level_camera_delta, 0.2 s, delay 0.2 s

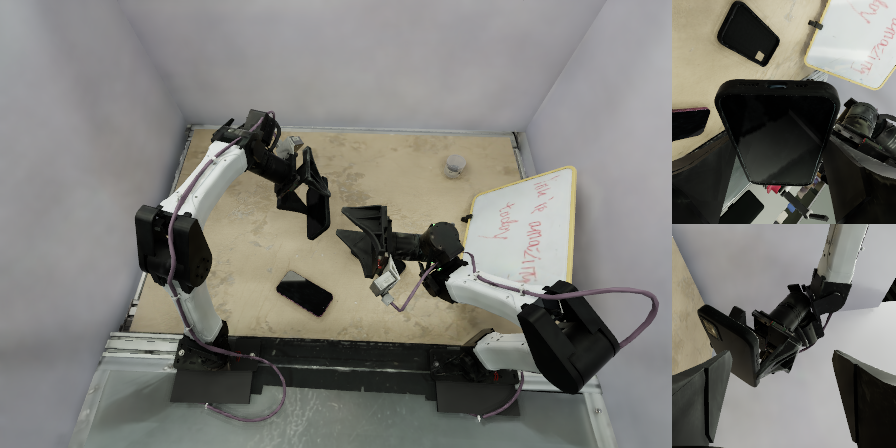R 14 635 352, -99 -12 5, 13 -99 0, 87. L -53 692 454, 76 65 -2, 64 -75 13, 75. Camera 910, -1 87 49, 100 1 0

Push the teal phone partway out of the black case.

R479495499500499500501 L510463484509509485459
